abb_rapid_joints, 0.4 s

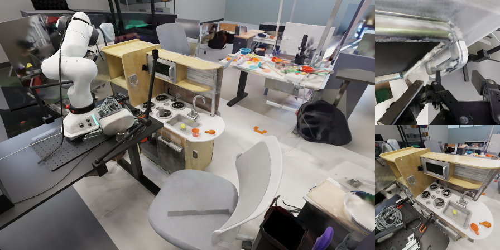R joints 44 58 33 -63 -15 65 -25, 216 489 331, -41 -66 -63, -84 1 54, 52. Camera -317 -1081 903, 60 54 -60, 67 -74 1
MoveAbsJ [44.0,58.0,33.0,-63.2,-14.8,65.0,-25.0], vmax, fine, tool0;
g_MoveTo 52.5;

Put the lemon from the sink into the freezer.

MoveAbsJ [44.1,57.6,32.8,-59.6,-13.3,64.1,-20.3], vmax, fine, tool0;
g_MoveTo 52.3;
